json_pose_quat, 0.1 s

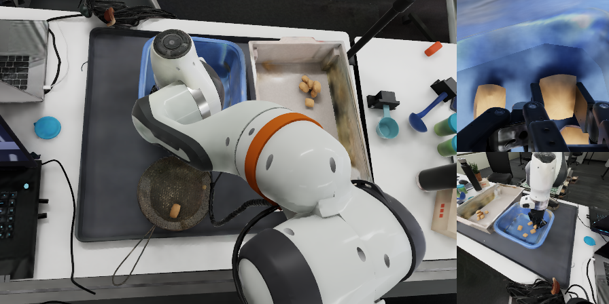R 624 211 22, 0 -1 -100, 36 93 -1, 28. Camera 299 200 855, 23 -16 -96, -3 -99 16
{"arm": {"position": [0.624, 0.211, 0.022], "rotation": [0.000, 0.181, 0.983, -0.003], "gripper": 0.028}}

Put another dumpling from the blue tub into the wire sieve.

{"arm": {"position": [0.620, 0.212, 0.045], "rotation": [-0.001, 0.186, 0.982, -0.003]}}
